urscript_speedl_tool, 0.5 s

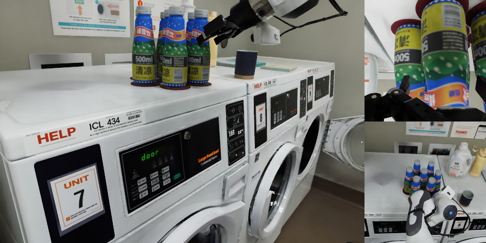R 74 16 768, -64 56 52, -63 0 -78, 85. Camera 145, 2 33 94, 100 -5 0

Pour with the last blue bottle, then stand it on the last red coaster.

speedl(in_tool([0.022, 0.000, -0.073, 0.00, 0.00, 0.00]), a=5)
rq_move(0)
